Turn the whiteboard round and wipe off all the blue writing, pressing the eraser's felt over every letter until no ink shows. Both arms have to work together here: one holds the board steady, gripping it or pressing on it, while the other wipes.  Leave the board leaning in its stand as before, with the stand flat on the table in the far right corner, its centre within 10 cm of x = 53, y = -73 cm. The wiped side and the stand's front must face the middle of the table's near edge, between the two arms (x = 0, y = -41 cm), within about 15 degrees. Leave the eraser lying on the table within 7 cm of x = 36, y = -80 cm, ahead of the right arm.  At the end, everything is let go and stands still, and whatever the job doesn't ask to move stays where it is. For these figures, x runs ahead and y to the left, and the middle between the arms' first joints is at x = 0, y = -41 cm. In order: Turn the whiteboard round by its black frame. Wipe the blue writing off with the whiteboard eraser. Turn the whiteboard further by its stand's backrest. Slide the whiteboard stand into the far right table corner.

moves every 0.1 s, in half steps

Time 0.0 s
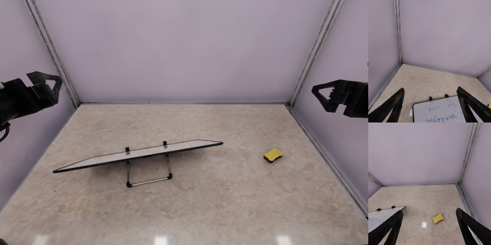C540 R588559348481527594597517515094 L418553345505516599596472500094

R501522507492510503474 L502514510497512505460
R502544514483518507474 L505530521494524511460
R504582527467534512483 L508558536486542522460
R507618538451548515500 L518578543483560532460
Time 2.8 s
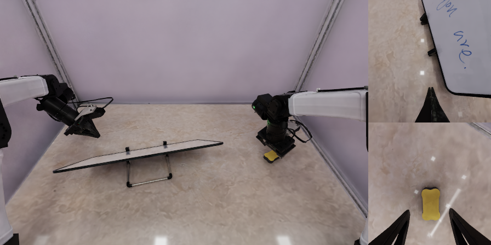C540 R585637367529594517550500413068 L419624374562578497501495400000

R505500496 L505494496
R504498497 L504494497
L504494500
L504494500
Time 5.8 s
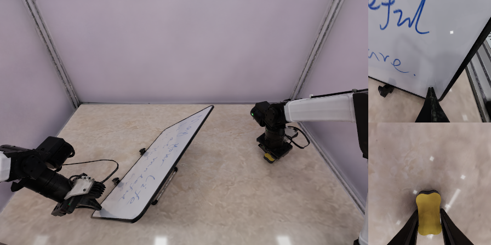C540 R586644366530594515549498413037 L441632308565575492485502401000

R498378490512484495490 L579516444490490502500
R499346481524466492490 L561516471491486504500
R498326474534450486490 L543516491492482507500
R495332461539438482490 L499496515495480509540
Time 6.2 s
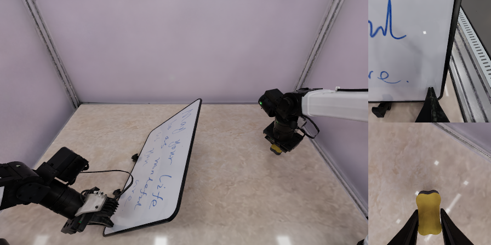C540 R586626363529591529560506420037 L451632298566574487483498402005

R494348456536432478490 L465476532498482508540
R492360464539432478490 L446464582501488507540
R493360471541432478490 L444456624501498507518
R490358472543430478490 L451466653501510503513
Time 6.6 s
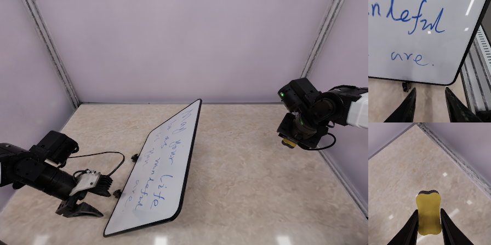C540 R586606356524582552582512444037 L444625313566575495494498400054

R488356471543430478490 L456484653499518502505
R487358468546430477490 L459496648501522498500
R484360467545430479490 L462490650505522496500
R478364464543428478490 L468494639502520496500
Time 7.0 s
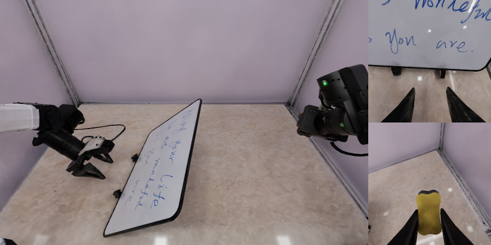C540 R587589350514569571595512470037 L439624336565575492489499401056

R472362463542426479490 L468500621499518497500
R470376466540430480490 L475500582496514498500
R471382469539436482490 L477500556495510497500
R469396477535446489490 L484502521492506498500
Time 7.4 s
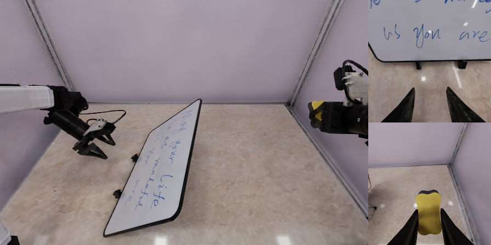C540 R586574344497556583600503502037 L435623355566575490482502402056

R468404483533456493490 L488506505492504498500
R471420491526468498490 L492510498492502498500
R473432495522476500490 L494510499494502499500
R478440500520484504490 L494510503
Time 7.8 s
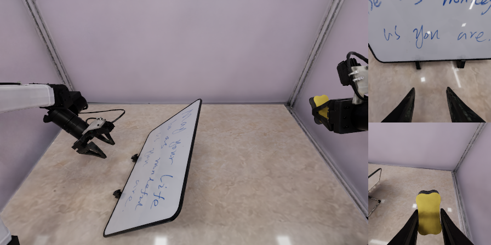C540 R584570342489552585599498514037 L435622355566574488481501402056

R482446500518488505490 L493512505
R484446501517490507490 L493510505
R484446501519490508490 L495508502
R487450500516492508490
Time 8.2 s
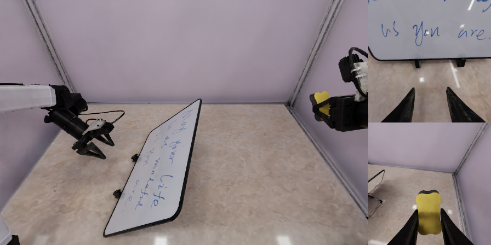C540 R583567342486549586599498517037 L434624355566574486481498402056

R491464500512494507490
R494482499507496504490
R497496501
hold
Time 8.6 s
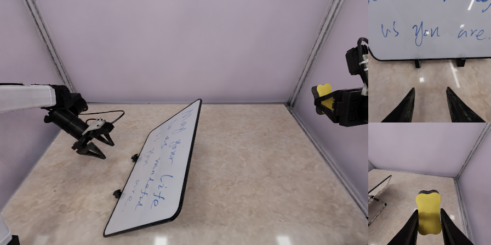C540 R582562342483544588598500519037 L434624355566574486481498402056

R502506501
R502508501
R502508501
R502508501
R502508501
R502508501
R502508501
R502508501
R500506500
R500506500
R500506500
R498506499 L517512516
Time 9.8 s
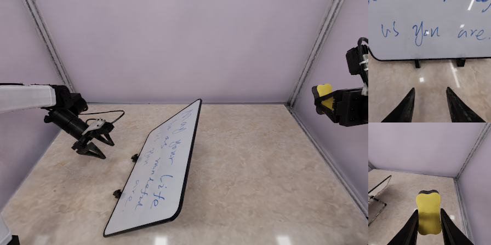C540 R582562342483544588598500519037 L434624355566574486481498402056

R500506500 L534526529
R501504498 L559548547
L579568555
L582576541
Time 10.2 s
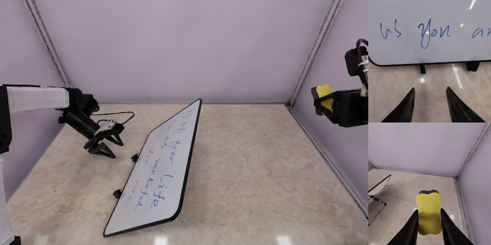C540 R582563342483545588598500519037 L442630360565574484479498402056

L575574528500494500500
L560560515503492499500
L549554505501492498500
L531552501498492499500
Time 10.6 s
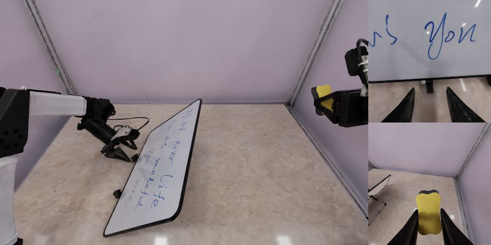C540 R582563342483545588598500519037 L451637362565574485479500402056

L520546501497492501500
L512536499497494501460
L507526499496496500460
L505522496496496500460
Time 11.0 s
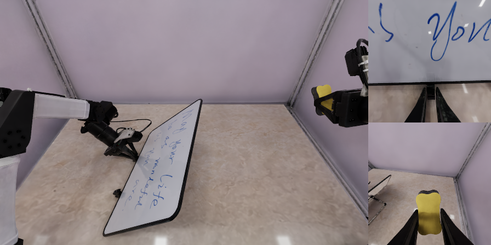C540 R582563342483545588598500519037 L453640362566574487480500402015

L503522495495498502483
L503522495496498503489
L503522495496498503488
L503520495496498503488
L498518495496488503490
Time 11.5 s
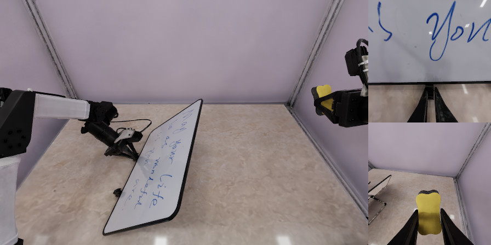C540 R582563342483545588598500519037 L453640363567573487481500402013

L497514494496480503490
L503512486496466503490
L508510481495458506490
L516510474496448507490
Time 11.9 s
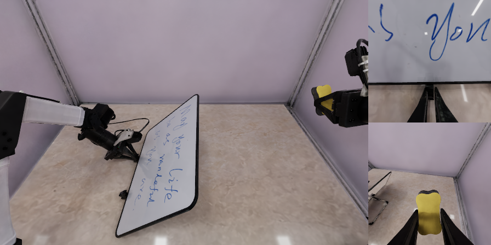C540 R582563342483545588598500519037 L454640361570571498496500400013

L524510476495442509490
L531510476495438509490
L534508479495434509490
L500500500500500500490
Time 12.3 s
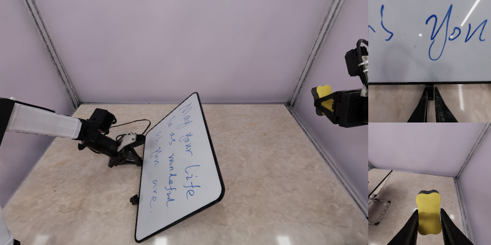C540 R582563342483545588598500519037 L458640356570571509513500401013

L500500500
L491502513500516500490
L489502503499510502490
L490502497498506504490
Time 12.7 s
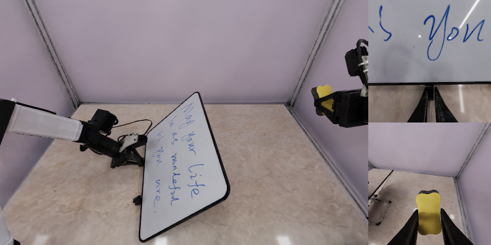C540 R582563342483545588598500519037 L459640357571570507510500401013

L490502497498504504490
L490502497
L490502497
L494502495497494505490
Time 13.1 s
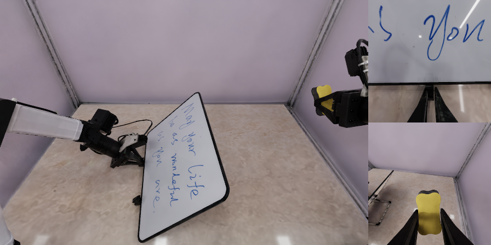C540 R582563342483545588598500519037 L459640357571570507509500400013

L498502490496486507490
L508500484496470507490
L516498474496454507490
L523498469495440506490
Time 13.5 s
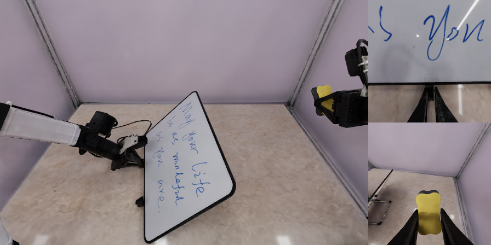C540 R582563342483545588598500519037 L460640354570570513518500402013

L533498472496432507490
L540498476497424505490
L541498478498420504490
L542498481499416502490
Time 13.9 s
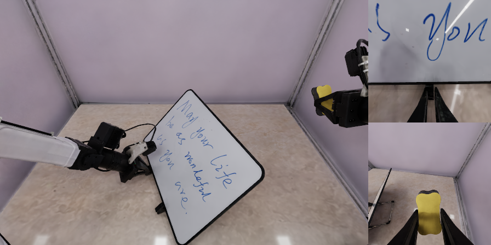C540 R582563342483545588598500519037 L467640347563573526539500408013

L500500500500500500490
L500500500
L484502505500514500490
L489500503502506501490
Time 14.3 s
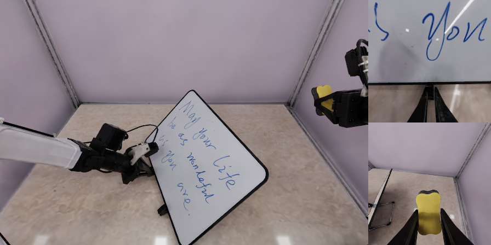C540 R582563342483545588598500519037 L469640346564572526538500408013

L496500500
L496500500
L496500500
L498502499500496500490
L501502498500492500490
L505500496500484500490
L509498491500478500490
L512498490500468500490
